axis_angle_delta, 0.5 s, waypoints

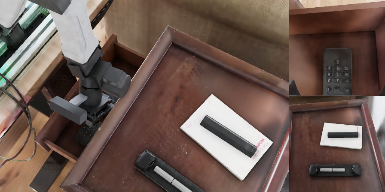R 260 -24 146, 14 -50 -86, -99 -4 -14, 42. Camera 540 -226 1025, -22 34 -92, 85 53 0

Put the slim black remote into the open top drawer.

position: 0.9 0.1 -0.7; rotation: 0.25 -0.96 0.15 0.7; gripper: 3.2
